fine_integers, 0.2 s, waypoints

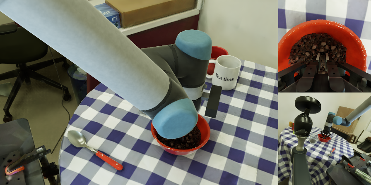R 609 -132 36, 0 0 -100, -86 -51 0, 9. Camera 198 -451 617, 48 59 -65, 77 -63 0
60925,-13158,3649,27275,-15507,-22,947

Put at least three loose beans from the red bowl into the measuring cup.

60923,-13170,4077,27277,-15504,-33,7
